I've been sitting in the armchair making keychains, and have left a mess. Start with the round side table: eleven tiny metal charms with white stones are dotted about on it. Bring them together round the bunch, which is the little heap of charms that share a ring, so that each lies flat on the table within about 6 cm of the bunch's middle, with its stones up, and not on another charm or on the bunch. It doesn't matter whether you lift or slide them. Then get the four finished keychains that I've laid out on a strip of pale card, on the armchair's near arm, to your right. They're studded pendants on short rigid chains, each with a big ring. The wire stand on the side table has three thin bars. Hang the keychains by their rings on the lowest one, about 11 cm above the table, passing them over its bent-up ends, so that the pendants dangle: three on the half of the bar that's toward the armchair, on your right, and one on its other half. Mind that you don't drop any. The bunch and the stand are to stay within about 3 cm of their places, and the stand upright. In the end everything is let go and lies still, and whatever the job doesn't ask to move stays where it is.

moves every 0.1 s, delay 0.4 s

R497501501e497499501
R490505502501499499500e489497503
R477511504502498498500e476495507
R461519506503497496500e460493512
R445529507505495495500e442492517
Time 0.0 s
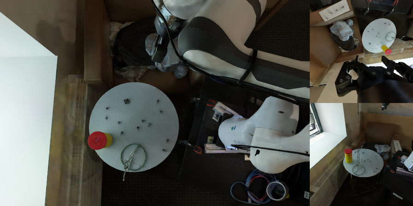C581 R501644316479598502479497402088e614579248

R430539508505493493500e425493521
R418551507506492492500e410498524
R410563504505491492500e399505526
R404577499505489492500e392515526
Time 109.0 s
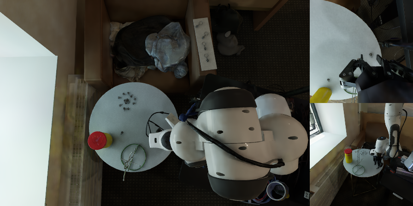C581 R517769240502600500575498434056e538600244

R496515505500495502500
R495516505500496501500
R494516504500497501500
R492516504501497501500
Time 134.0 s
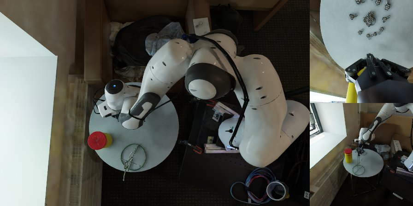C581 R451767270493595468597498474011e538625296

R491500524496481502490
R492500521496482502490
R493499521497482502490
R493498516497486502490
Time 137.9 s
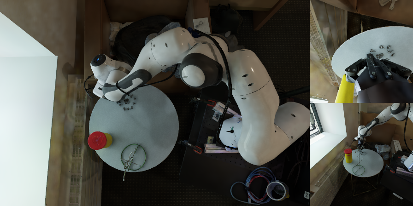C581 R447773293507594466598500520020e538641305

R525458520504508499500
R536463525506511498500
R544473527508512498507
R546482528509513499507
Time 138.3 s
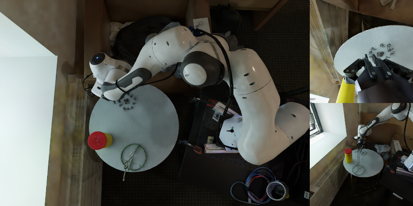C581 R446768294505593465598502519025e541639306

R548489529510513499506
R549493532511513499500
R548493534512513498500
R547492535512512498500
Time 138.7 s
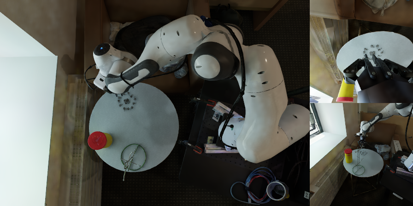C581 R453760303502595469599501512032e547630308

R546491536513512498500
R546490537513512498500
R546490537513513498500
R546489538512513498500
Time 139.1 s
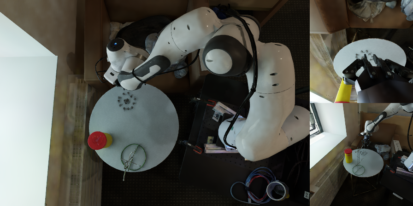C581 R464761312500597476600501502031e553622308

R545488538512513498500
R545488538512513499500
R544487538512513499500
R544487538512513498500
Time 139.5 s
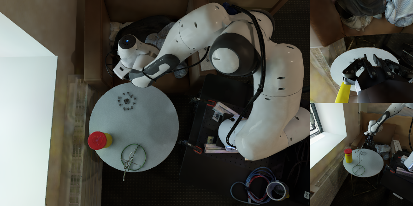C581 R475761322499599485600500493031e557616307

R544487538510513498500
R543486538508513499500
R542485539506513500500
R542485539504514501500
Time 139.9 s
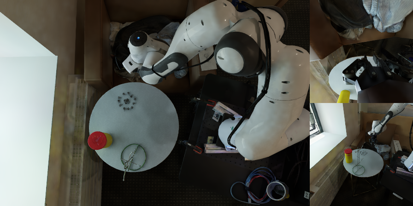C581 R486761333500600493599499484031e560612306

R543486539504514501500
R542486539503514501500
R541487538503513501500
R540486537503513501500
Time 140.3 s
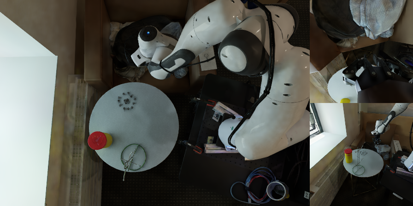C581 R497761343501600497597498475031e564610307

R539486537503512501500
R539485538502512501500
R538485539502512501500
R537485540502512502500
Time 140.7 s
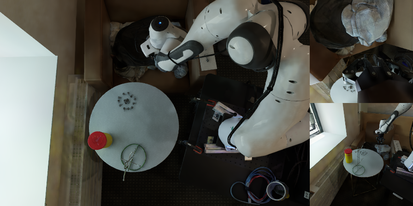C581 R508761354502600498594498465031e570610309

R537486541502512501500
R537487540501512501500
R536487540501512501500
R536488540501512501500
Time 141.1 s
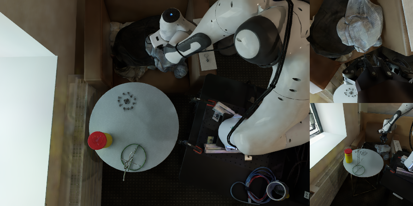C581 R519761364502600499590498457031e575610311

R536490541501513501500
R535492541501513501500
R535493542500512501500
R534495542500512502500
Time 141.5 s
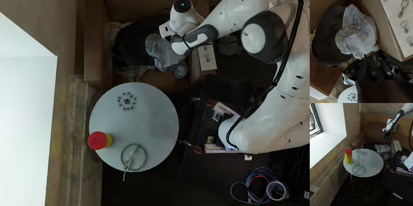C581 R530759374501600500586499448031e580610313

R534496543500512502500
R534497543500512502500
R534497543500512502500
R533497543501512502500
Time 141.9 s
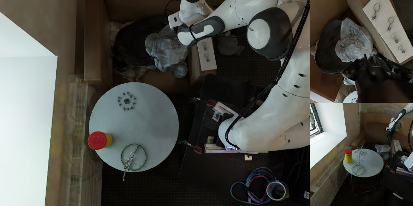C581 R541758384502600500580498440031e584611314

R532498543501512502500
R532500543501512502500
R529509540500512502500
R525515536500511502500
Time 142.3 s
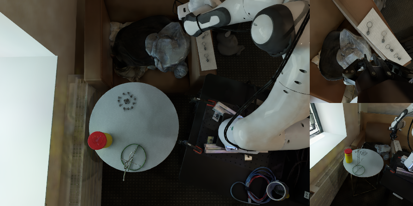C581 R552758394502600499574498433031e589614317

R517516529501509502500
R508518521501508502500
R502517516501507502500
R499514514502507502500
